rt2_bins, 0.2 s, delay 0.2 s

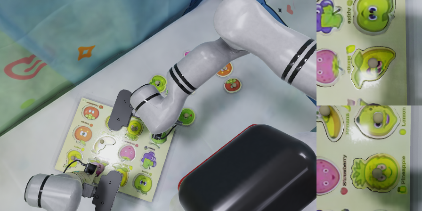R 224 -14 19, -6 -5 -100, 59 -81 1, 14. L 226 237 22, 0 1 -100, -55 84 1, 20. Camera 164 45 864, 14 -10 -99, -61 -80 0

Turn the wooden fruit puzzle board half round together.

0 155 135 128 127 127 181 255 109 114 128 128 128 179 255
